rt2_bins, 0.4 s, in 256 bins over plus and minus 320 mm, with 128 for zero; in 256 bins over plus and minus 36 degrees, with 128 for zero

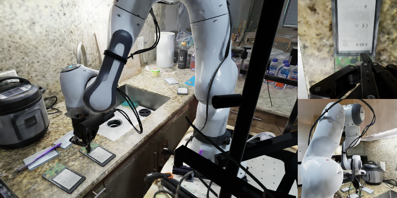R 420 220 25, -3 0 -100, 12 99 0, 0. Camera -89 639 577, 42 -78 -47, -88 -48 0

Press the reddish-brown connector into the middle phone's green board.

0 128 128 128 128 128 128 255
